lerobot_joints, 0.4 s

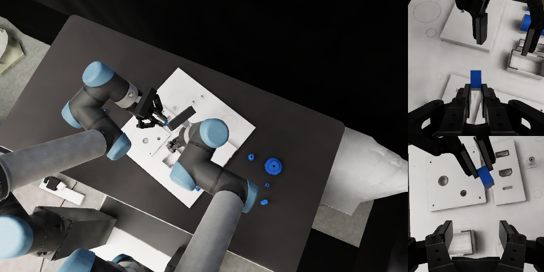R joints -186 -81 124 -129 -64 -70, 464 -55 102, -1 44 -90, 89 -40 -21, 52. L joints -205 -71 121 -156 -122 61, 500 22 104, 0 -58 -82, -100 1 0, 12. Camera 269 -231 1130, 22 9 -97, 39 -92 0
{"right_j1.pos": -186.0, "right_j2.pos": -80.9, "right_j3.pos": 123.5, "right_j4.pos": -128.8, "right_j5.pos": -64.0, "right_j6.pos": -70.3, "right_grip.pos": 61, "left_j1.pos": -205.0, "left_j2.pos": -70.7, "left_j3.pos": 120.5, "left_j4.pos": -156.3, "left_j5.pos": -121.5, "left_j6.pos": 60.8, "left_grip.pos": 14}

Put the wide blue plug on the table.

{"right_j1.pos": -184.5, "right_j2.pos": -85.3, "right_j3.pos": 129.6, "right_j4.pos": -131.9, "right_j5.pos": -74.2, "right_j6.pos": -37.4, "right_grip.pos": 61, "left_j1.pos": -205.0, "left_j2.pos": -70.7, "left_j3.pos": 120.5, "left_j4.pos": -156.3, "left_j5.pos": -121.5, "left_j6.pos": 60.8, "left_grip.pos": 0}
